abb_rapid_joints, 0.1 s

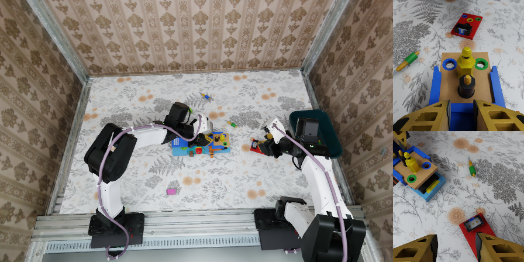R joints -12 57 37 -35 -36 -40, 260 -254 149, 56 48 -67, 65 -76 0, 35. L joints -38 112 64 3 44 35, 314 -56 87, 2 -86 -52, -100 -2 1, 21. Camera -138 -9 939, 49 1 -87, -3 -100 -2
T_ROB_R: MoveAbsJ [-12.3,57.2,36.8,-34.6,-35.7,-39.6], vmax, fine, tool0;
T_ROB_R: g_MoveTo 34.9;
T_ROB_L: MoveAbsJ [-38.0,112.5,64.0,3.4,43.6,35.1], vmax, fine, tool0;
T_ROB_L: g_MoveTo 21.1;

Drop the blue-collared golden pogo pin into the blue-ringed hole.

T_ROB_R: g_MoveTo 35.3;
T_ROB_L: MoveAbsJ [-37.5,109.6,63.9,0.5,45.1,36.4], vmax, fine, tool0;
T_ROB_L: g_MoveTo 19.9;
